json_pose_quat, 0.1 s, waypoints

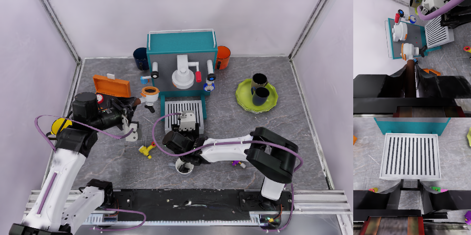R 261 3 60, 86 5 -52, 6 -100 0, 52. L 270 174 285, 56 -74 -37, -45 10 -89, 22. Camera -162 11 952, 49 3 -87, 1 -100 -2
{"right": {"position": [0.261, 0.003, 0.060], "rotation": [0.015, -0.870, -0.024, -0.492], "gripper": 0.052}, "left": {"position": [0.270, 0.174, 0.285], "rotation": [0.095, -0.377, 0.736, -0.554], "gripper": 0.022}}

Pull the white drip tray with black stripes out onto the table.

{"right": {"position": [0.262, 0.001, 0.066], "rotation": [0.012, -0.866, -0.014, -0.500], "gripper": 0.011}, "left": {"position": [0.270, 0.174, 0.286], "rotation": [0.091, -0.375, 0.736, -0.557], "gripper": 0.000}}
